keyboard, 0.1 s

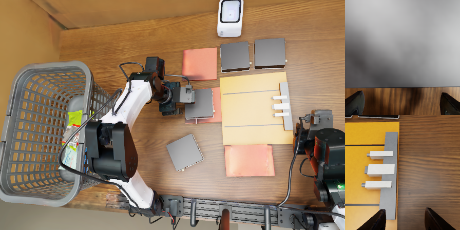R 225 758 115, 0 71 70, 100 0 -1, 36. L -176 824 232, 31 95 -2, -1 -1 -100, 69. Camera 858, -24 95 22, 97 24 0

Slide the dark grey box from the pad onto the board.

R> x1 L> d10 r1 w1 e2 l1 x1
